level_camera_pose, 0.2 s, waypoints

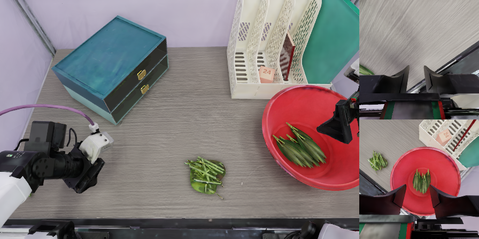R 367 491 282, -48 67 56, 77 1 64, 71. L -267 635 184, 30 91 30, 72 -1 -70, 40. Camera 707, -1 86 50, 100 2 0
R592623320452567556577501564071 L433659296530591530572499430040

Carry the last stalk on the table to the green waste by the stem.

R592623321452567556577501564072 L424660294525591533580499441040
